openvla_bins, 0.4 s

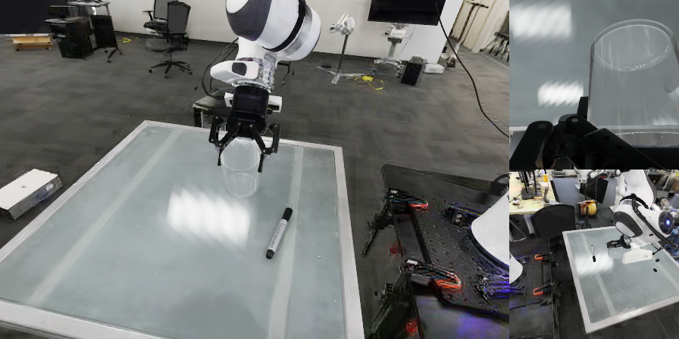R -30 -2 593, -15 99 1, 98 15 -14, 81. Camera 458, 5 -80 -59

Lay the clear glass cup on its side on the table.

133 113 150 205 148 119 116
